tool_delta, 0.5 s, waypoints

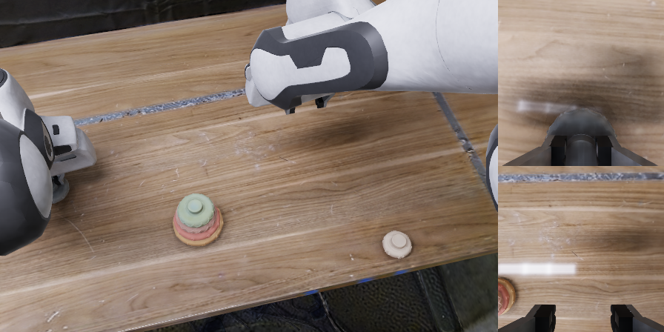R 95 679 563, 0 100 0, 97 0 23, 41. L -378 843 508, 1 100 1, 95 -1 31, 20. Camera 888, 0 84 54, 100 0 0

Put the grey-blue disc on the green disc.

R500500500500500500501 L395675416501499537480
